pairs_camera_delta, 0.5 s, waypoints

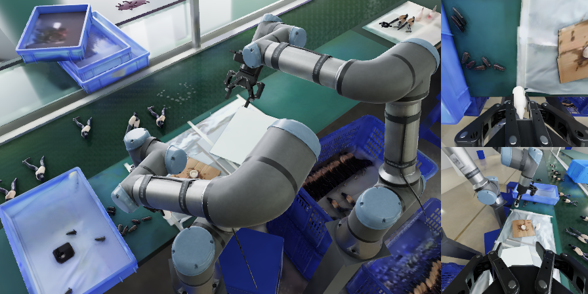R 57 -162 1236, -40 90 15, -83 -43 37, 80. L -188 215 1162, 17 78 60, 76 -49 42, 28. Camera 1096, 0 -65 -76

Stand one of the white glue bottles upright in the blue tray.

R: grip=+1 | L: position x=-191 y=-66 z=-20 rotation rx=+0.2 ry=-8.9 rz=-9.7 grip=-28
